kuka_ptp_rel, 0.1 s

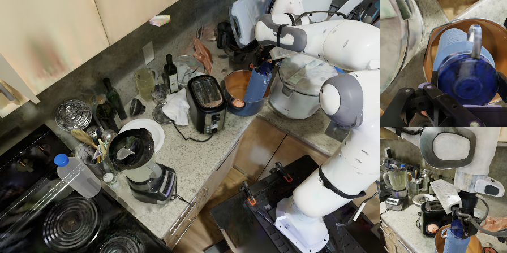R joints -3 6 -18 -110 2 116 -12, 546 -209 269, 0 0 -100, 20 98 0, 73. Camera 7 495 1032, 48 -27 -84, -50 -87 0

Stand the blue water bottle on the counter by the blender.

PTP_REL {A1 -0.04, A2 0.20, A3 -0.02, A4 0.31, A5 0.12, A6 -0.37, A7 -0.09}
GRIP(32.5)
